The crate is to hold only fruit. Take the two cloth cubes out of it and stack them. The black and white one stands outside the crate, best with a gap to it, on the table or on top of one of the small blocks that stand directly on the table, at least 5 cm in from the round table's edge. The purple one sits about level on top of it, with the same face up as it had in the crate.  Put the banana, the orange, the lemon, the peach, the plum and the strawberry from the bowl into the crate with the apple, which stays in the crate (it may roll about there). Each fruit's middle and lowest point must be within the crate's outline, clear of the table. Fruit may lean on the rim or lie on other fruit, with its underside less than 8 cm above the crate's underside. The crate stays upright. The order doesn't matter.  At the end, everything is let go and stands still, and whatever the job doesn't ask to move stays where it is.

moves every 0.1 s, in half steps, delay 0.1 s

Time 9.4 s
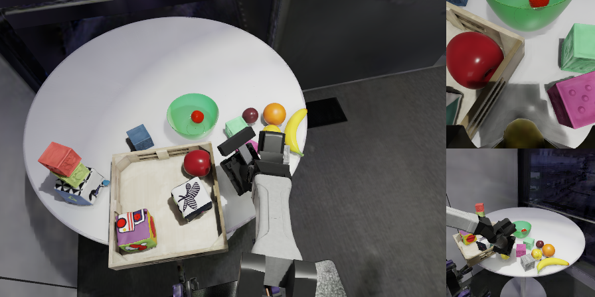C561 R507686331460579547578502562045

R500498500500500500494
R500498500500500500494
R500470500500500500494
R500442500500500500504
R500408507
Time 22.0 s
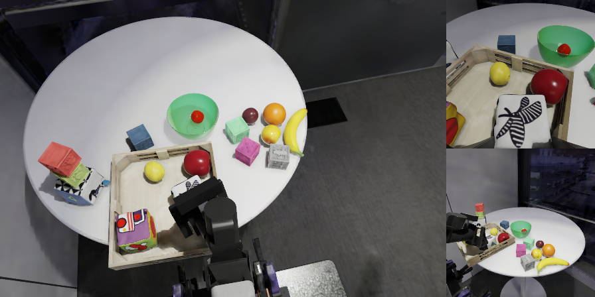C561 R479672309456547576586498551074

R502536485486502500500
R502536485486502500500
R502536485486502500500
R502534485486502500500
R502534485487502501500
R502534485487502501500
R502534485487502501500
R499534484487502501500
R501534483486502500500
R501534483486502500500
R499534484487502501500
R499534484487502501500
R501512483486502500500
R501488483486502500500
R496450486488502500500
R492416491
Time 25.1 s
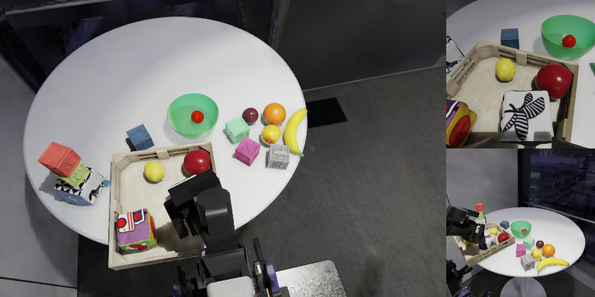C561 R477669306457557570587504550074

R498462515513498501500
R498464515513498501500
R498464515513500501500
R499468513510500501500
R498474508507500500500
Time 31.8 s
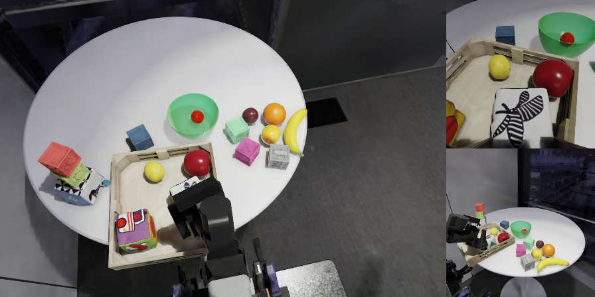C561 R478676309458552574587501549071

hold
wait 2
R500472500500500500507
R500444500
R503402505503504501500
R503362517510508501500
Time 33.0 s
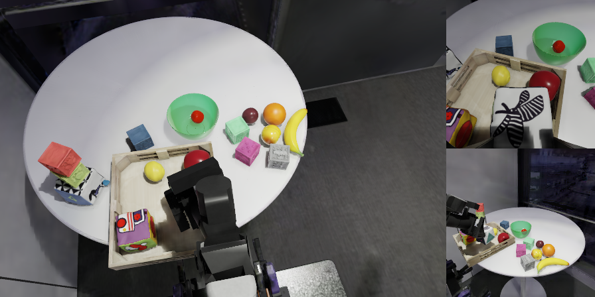C561 R481656307463561570590503544070

R536358541521510503500
R541394543520508502500
R550430537513506501500
R563432543510506501500
R561452544514502500500
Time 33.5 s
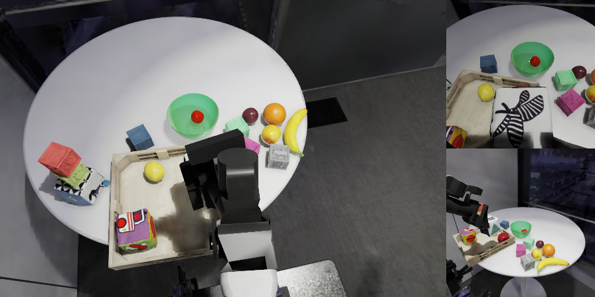C561 R493641314471559575594503534070

R556474543517500501500
R552500538514498500500
R541528531512498500500
R530554521507500500500
R524566516
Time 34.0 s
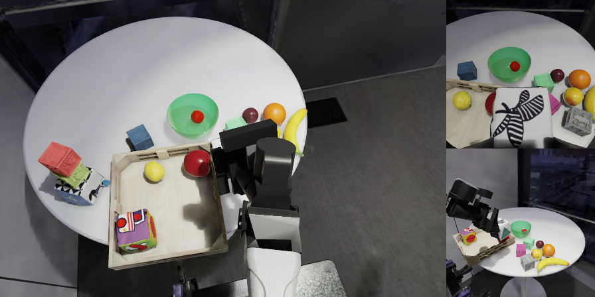C561 R504646321474555580595501530070

R515540509
R513538509504500500500
R509542514509502499500
R510560512507504500500
R509546506
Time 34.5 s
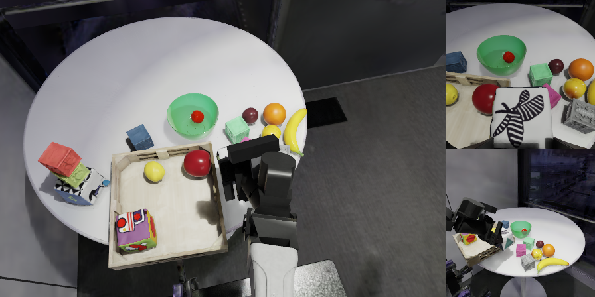C561 R506660322475554580596501529070

R509542504502506499500
R511526510508506497500
R511528510506506498500
R507532507503506501500
R506522510506506501500
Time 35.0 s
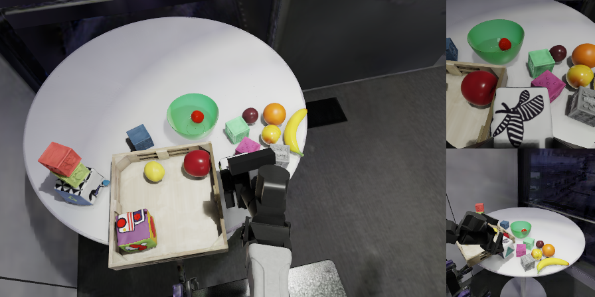C561 R507671322477556580596501527070

R506504510506506501500
R505500508506504501500
R504498510507504500500
R504502510506502501500
R504504510
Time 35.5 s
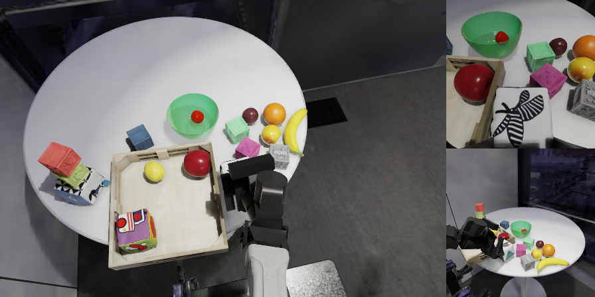C561 R507676321478556580596501526070

R502502511506502501500
R502500511507502500500
R503500508
R503498508503502501514
R503496508
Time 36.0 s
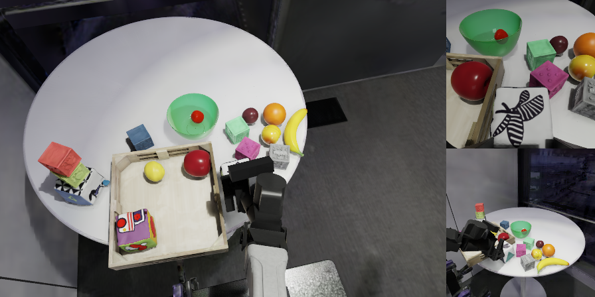C561 R508677322478555581597500526071

R503494508
R503492508
R503492508
R502492506
R502492506
R502492506
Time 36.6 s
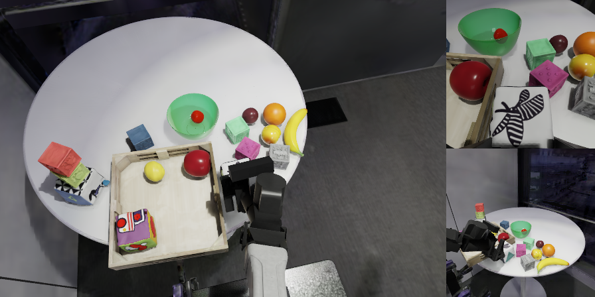C561 R508678322478555581597500526074

R500492504
R500492504
R500492504
R500492504
R500494504
R500494504
R500494504
R500494504
R500494504
R502494503
R501494502
R501496502
R501496502
R501496502
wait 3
R501512497500492500500
R503522493500484500500
R501534490500476500500
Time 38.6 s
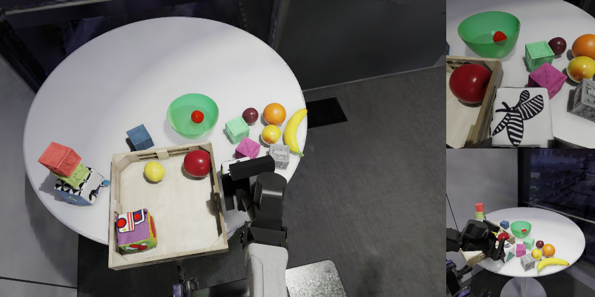C561 R509677323477553582596501526074

R497544483500472500500
R491542482497476499500
R489548476494476499500
R490554473493478500500
R490556473491478501500
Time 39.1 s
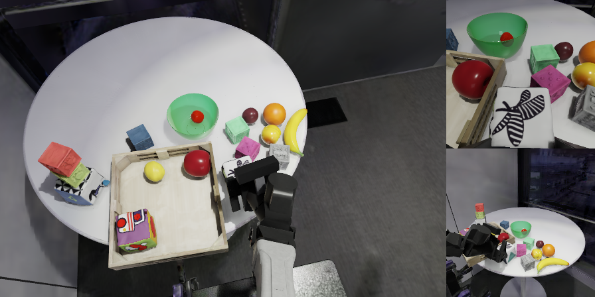C561 R510679324468550580593499538074

R489550471491482501500
R489550471490484499500
R491552470490484499500
R491556470489482502500
R490558469489482502500
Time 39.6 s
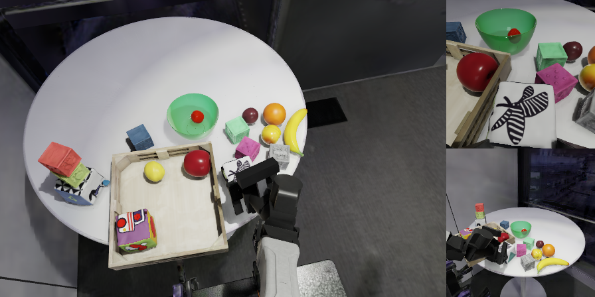C561 R510682324462550578589498545074

R489552471489484502500
R487544473489488502500
R487538475489492502500
R487534475489494502500
R487530475492494503500
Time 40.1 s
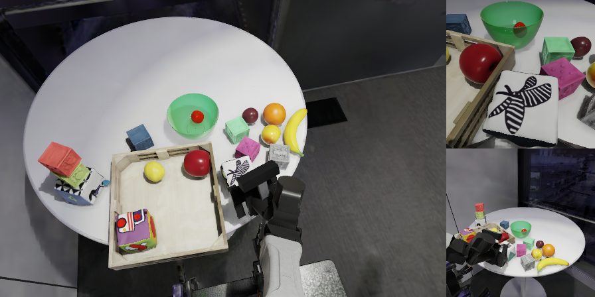C561 R510685322459551575587499549074

R488524477494494502500
R489524479492496503500
R491516486494498502500
R495510492
R497506495
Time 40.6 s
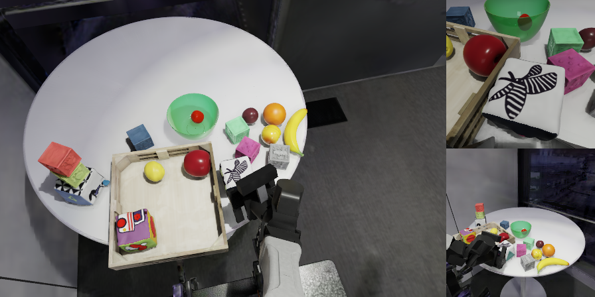C561 R509688320457553573586501550074

R498502497
hold
hold
R508476486
R517452470
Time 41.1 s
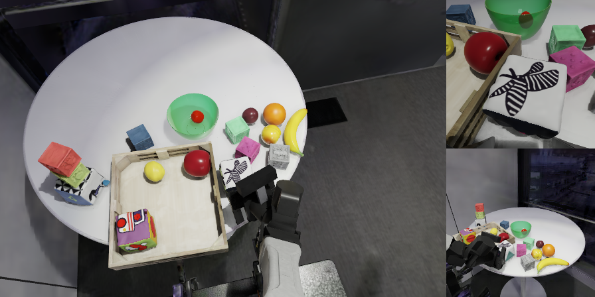C561 R508689318456555571586503550074

R533406481506504501500
R549364502513508499500
R574350538515518498476
R562376549518514495476
R576386553515520498490
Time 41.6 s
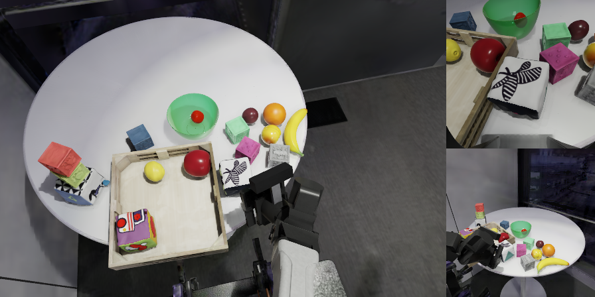C561 R517674316459557572589507545041

R574412543506522501509
R585416555506524501500
R583428556502524503500
R562450541500520504500
R560458547501522502500
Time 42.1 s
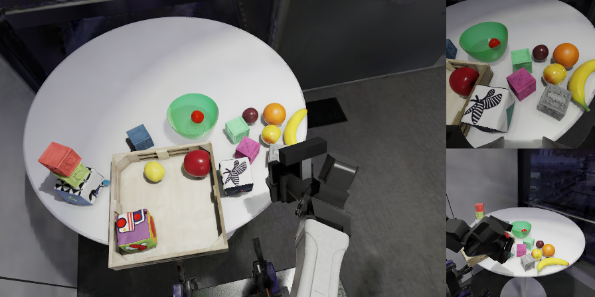C561 R530662324466556575593510535049

R566462555499524503500
R578462567498526504500
R565466551499524503500
R559478555500524500500
R555488565498526501500
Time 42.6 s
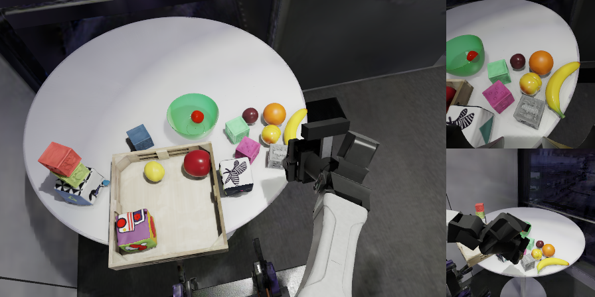C561 R539660333472558577596513525049

R559498579498528504500
R545500559498524504500
R535508559498524504500
R530512566498524504500
R529518579499526503500
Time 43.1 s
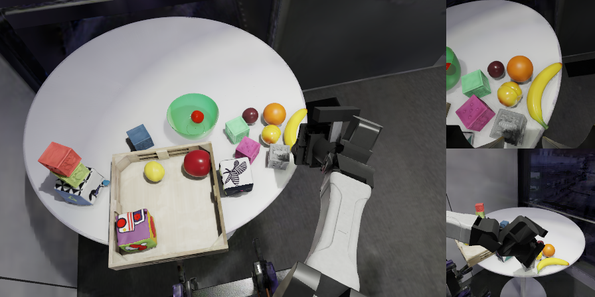C561 R547664345480560577598517512049

R520514565499522503500
R514514555500522500500
R513504551503520501500
R510500550504518500500
R510500546503516501500
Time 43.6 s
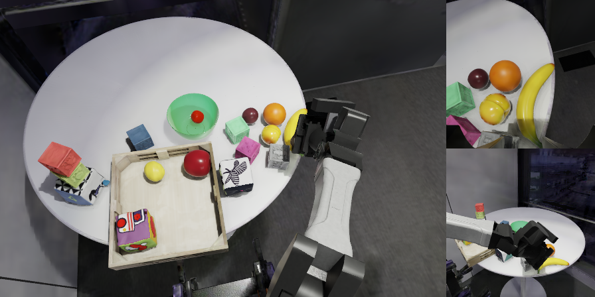C561 R548672354486562577598519502049

R508500540502516499500
R509496537503514498500
R509492532504512500500
R509490532506510498500
R511490533506510498500
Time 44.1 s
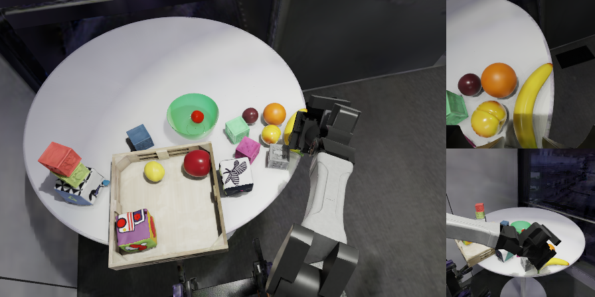C561 R548676357489564576598521497049

R509490532506510498500
R507488529506510498500
R506484525505508497500
R507480522505506497500
R507478522507506496500
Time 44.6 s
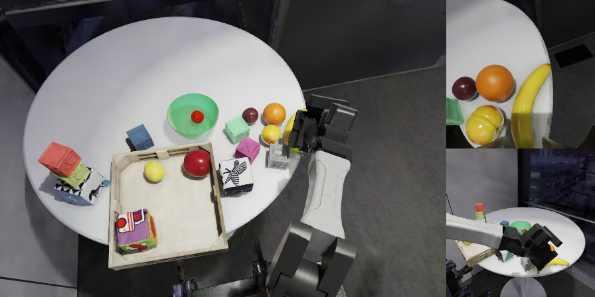C561 R549677359491564576598521495049

R507480519506506498500
R506482517506506498500
R502484515506504498500
R502490511
R500494504
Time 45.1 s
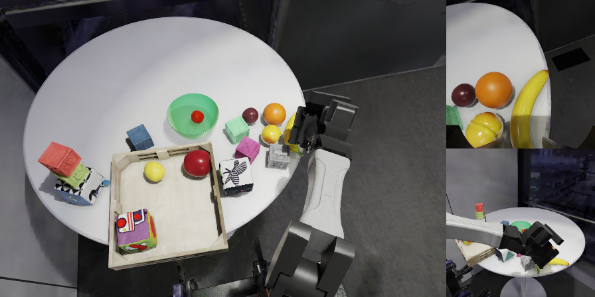C561 R549675361493562578598520493049

R502496503
hold
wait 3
R504514514497498499500
R507526529495496496500
R501540535493496497500
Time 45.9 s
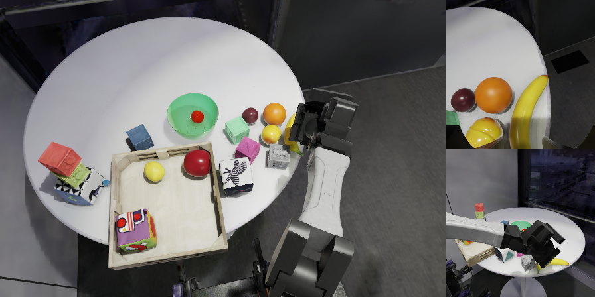C561 R550675365494561579598519493049

R495546529493496497500
R491540523493496497500
R494530516495496496500
R497520514
R498516511
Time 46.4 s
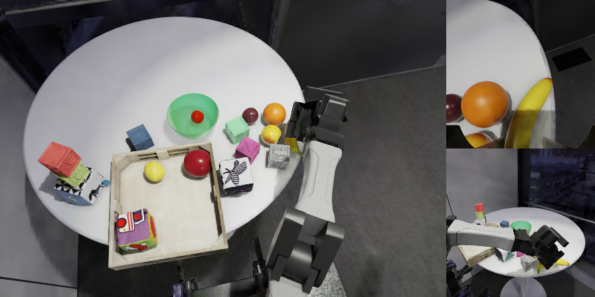C561 R549683371493563577598519493049

R498516508
R498514504
R495516503
R496516505
R497518507
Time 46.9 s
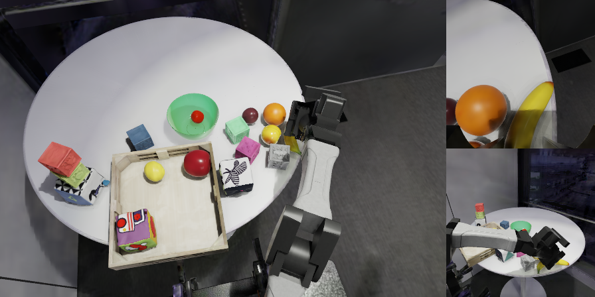C561 R550685373493563577598518494049

R495516503
R496512498
R497508495
R497504495
R497504495
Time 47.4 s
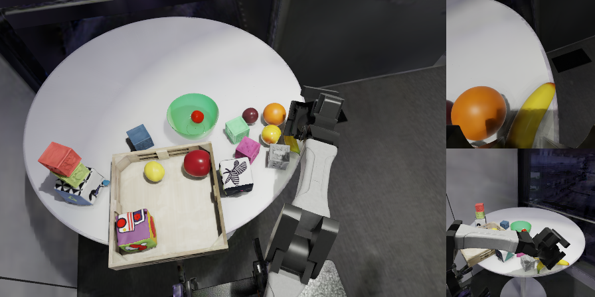C561 R549686374493564577598518494049

R497504495
R498504497
hold
hold
hold
hold
